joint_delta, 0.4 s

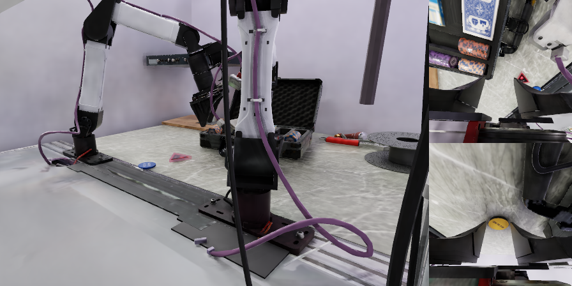R joints 30 98 57 -48 -4 -62, 242 -187 14, -2 7 -100, 100 3 -2, 61. L joints -41 103 84 -52 7 20, 281 50 106, 16 -31 -94, -89 -46 -1, 75. Camera -373 -551 264, 73 64 -26, 66 -75 -1

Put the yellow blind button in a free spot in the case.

R500500500500500500476 L438393351564446344495
